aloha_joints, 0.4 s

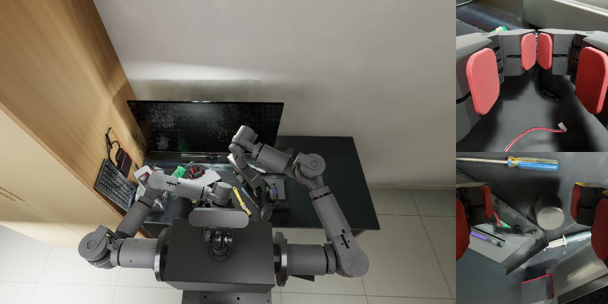R joints 13 111 -3 -41 92 99 -71, 441 -118 79, 15 -17 -97, 75 66 0, 106. L joints 2 111 21 -75 131 -105 52, 547 218 53, 72 41 -57, 48 -88 -3, 9. Camera -176 -44 1320, 56 4 -83, 4 -100 -2
[0.040, 1.935, 0.358, -1.311, 2.286, -1.840, 0.907, 0.09, 0.233, 1.940, -0.055, -0.707, 1.598, 1.728, -1.235, 1.00]

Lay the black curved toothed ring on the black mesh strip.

[0.098, 1.925, 0.386, -1.310, 2.341, -1.816, 0.901, 0.14, 0.233, 1.940, -0.055, -0.707, 1.598, 1.728, -1.235, 1.00]
